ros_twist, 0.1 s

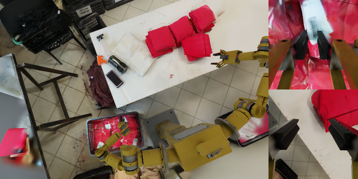R 447 -422 250, 34 8 -94, 80 -54 25, 58. L 249 448 -328, 0 0 -100, -35 -94 0, 17. Camera 281 304 1378, 16 -6 -99, -38 -93 -1

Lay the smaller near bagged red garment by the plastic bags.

right_twist: {linear: {x: 0.000, y: 0.000, z: 0.000}, angular: {x: 0.00, y: 0.00, z: 0.00}}
right_gripper: {position: 0.060}
left_twist: {linear: {x: 0.013, y: 0.001, z: 0.005}, angular: {x: -0.01, y: -0.06, z: 0.03}}
left_gripper: {position: 0.000}
